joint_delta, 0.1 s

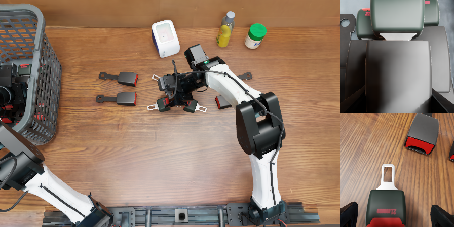R joints 21 132 101 -46 -45 -79, 408 37 65, -9 72 -69, 97 21 10, 68. L joints 42 126 101 -39 23 34, 439 544 92, 56 -3 -83, 1 -100 4, 49. Camera 35 46 888, 35 -3 -94, -4 -100 1

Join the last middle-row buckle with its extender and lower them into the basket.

L501518490493462507481
